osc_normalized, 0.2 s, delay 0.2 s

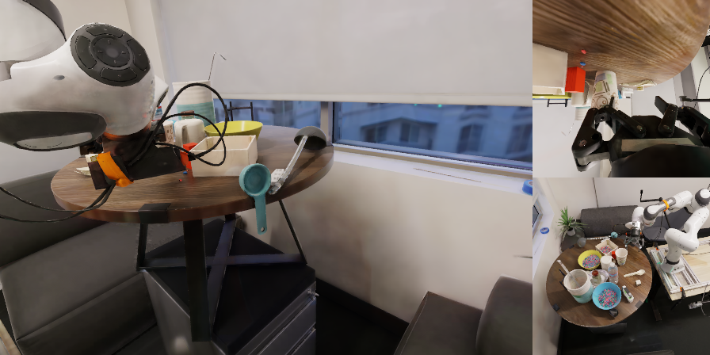R 368 -14 82, 35 81 -46, -92 40 -1, 88. Camera 95 -598 223, 73 57 -37, 60 -80 -6

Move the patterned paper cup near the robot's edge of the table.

[0.145, 0.006, 0.006, -0.002, -0.006, 0.010, -1.00]
